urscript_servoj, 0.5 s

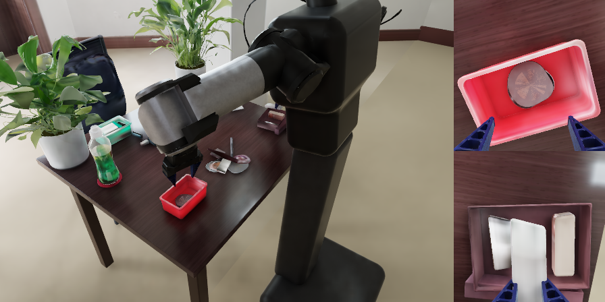R joints -27 -84 56 -125 -48 54 -37, 265 -321 93, 25 3 -97, 14 -99 0, 21. L joints -32 83 -56 -126 56 60 44, 267 292 111, 17 -5 -98, -26 -96 0, 66. Camera -315 841 843, 47 -63 -62, -81 -59 0
servoj([-0.4750, -1.4681, 0.9854, -2.1842, -0.8424, 0.9379, -0.6441]) # right
rq_move(203) # right
servoj([-0.5552, 1.4543, -0.9825, -2.2078, 0.9736, 1.0447, 0.7718]) # left
rq_move(92) # left

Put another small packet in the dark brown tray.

servoj([-0.4379, -1.3053, 1.0498, -1.9941, -0.7278, 0.8740, -0.6710]) # right
rq_move(240) # right
